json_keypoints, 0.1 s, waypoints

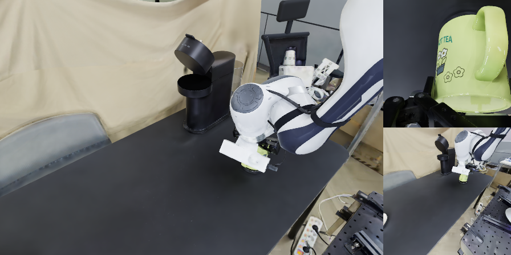R 481 -125 118, 15 -51 -85, 96 29 0, 83. Camera 175 404 663, 61 -48 -63, -62 -78 0
{"arm": {"points": [463.1, -63.8, 219.1, 431.9, -139.8, 117.6, 530.6, -110.4, 117.5]}}

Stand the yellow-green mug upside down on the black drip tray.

{"arm": {"points": [470.0, -71.4, 195.6, 453.9, -156.2, 103.0, 530.6, -132.5, 102.8]}}
